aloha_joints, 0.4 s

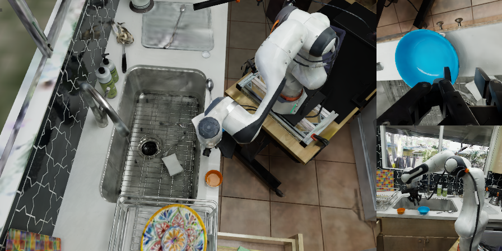R joints -11 10 13 -108 -10 103 65, 532 -23 326, -25 -15 -96, 82 49 -29, 36. Camera 951 300 1492, -31 -34 -89, -75 66 0
[-0.191, 0.167, 0.226, -1.885, -0.178, 1.801, 1.127, 0.41]

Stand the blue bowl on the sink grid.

[-0.193, 0.179, 0.225, -1.865, -0.192, 1.776, 1.135, 0.42]
